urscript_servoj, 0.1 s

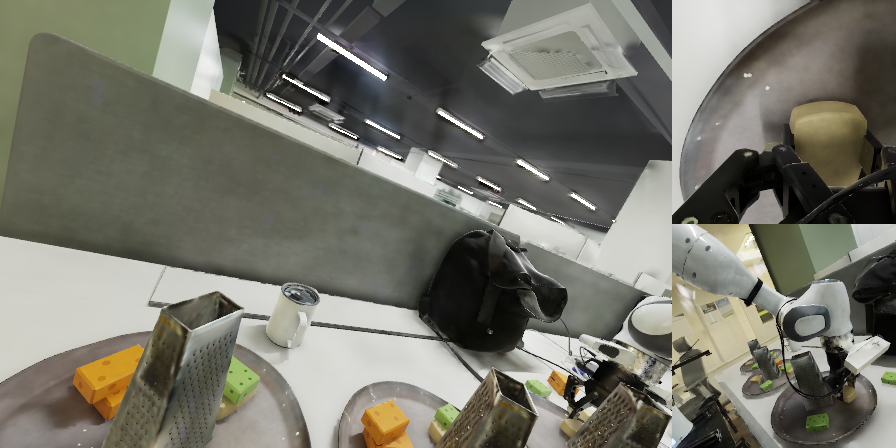R joints -63 50 27 -103 -19 139 -114, 497 -350 25, -1 19 -98, -100 8 3, 49. Camera 312 513 346, 88 -45 -16, -37 -86 36
servoj([-1.1070, 0.8657, 0.4763, -1.7983, -0.3261, 2.4193, -1.9902])
rq_move(113)

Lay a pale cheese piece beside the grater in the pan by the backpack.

servoj([-1.0866, 0.8918, 0.4581, -1.7774, -0.3618, 2.4651, -2.0029])
rq_move(228)
